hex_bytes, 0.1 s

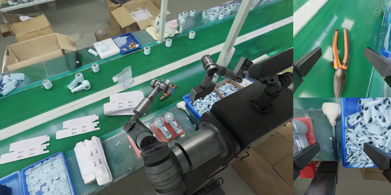R 338 979 699, -3 100 4, 88 0 48, 80. L 165 1065 887, 41 75 52, 80 -2 -60, 77. Camera 1137, 0 80 60, 100 0 0

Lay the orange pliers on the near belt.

80080080080080080000084F7FB71181980181708C
